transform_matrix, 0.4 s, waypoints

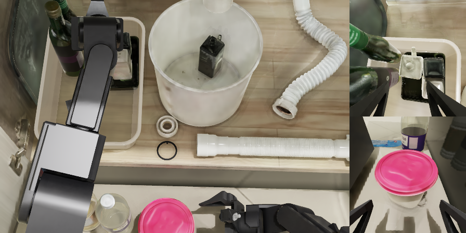R 339 -40 113, 1 92 -40, 100 -1 0, 99. L 691 210 373, 53 22 -82, 12 -98 -18, 54. Camera 107 22 1234, 42 1 -91, 3 -100 0
right matrix: -0.001 1.000 0.009 0.339 0.401 -0.008 0.916 -0.040 0.916 0.004 -0.401 0.113; gripper: 0.099
left matrix: 0.841 0.125 0.527 0.691 0.010 -0.977 0.215 0.210 0.541 -0.175 -0.822 0.373; gripper: 0.054

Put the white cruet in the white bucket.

left matrix: 0.848 0.123 0.516 0.718 0.011 -0.977 0.215 0.213 0.531 -0.176 -0.829 0.324; gripper: 0.055
